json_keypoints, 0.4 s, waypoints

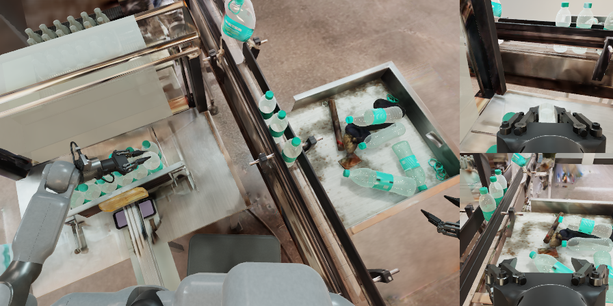R 293 -574 399, 70 38 -61, 48 -88 0, 89. L 484 342 256, 49 -72 -50, -82 -57 2, 26. Camera 116 27 1228, 37 1 -93, 2 -100 0
{"right": {"points": [209.3, -619.9, 472.3, 266.4, -526.0, 399.4, 319.2, -621.8, 399.5]}, "left": {"points": [424.8, 427.9, 316.3, 464.8, 328.9, 256.8, 502.2, 355.2, 255.9]}}

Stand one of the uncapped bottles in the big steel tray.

{"right": {"points": [251.7, -496.8, 461.9, 289.3, -387.8, 397.8, 362.5, -469.1, 395.9]}, "left": {"points": [426.4, 414.9, 484.9, 475.9, 321.5, 427.2, 492.6, 332.5, 427.1]}}
